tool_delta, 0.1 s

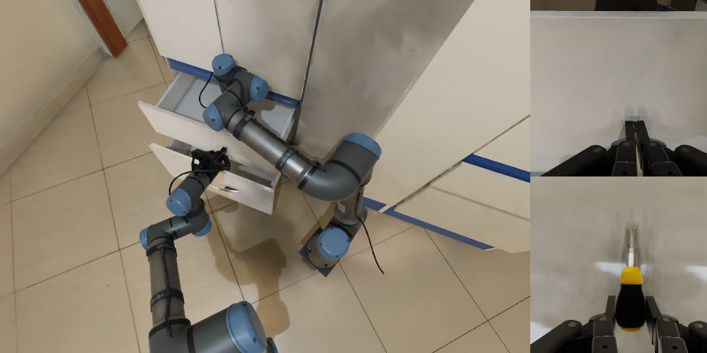R -94 908 649, 12 99 -4, -92 13 37, 28. L -160 880 501, 34 41 85, 93 0 -37, 4. Camera 1301, 0 91 41, 100 0 0

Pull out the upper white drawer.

R500499504500500500472 L500500500500500500496
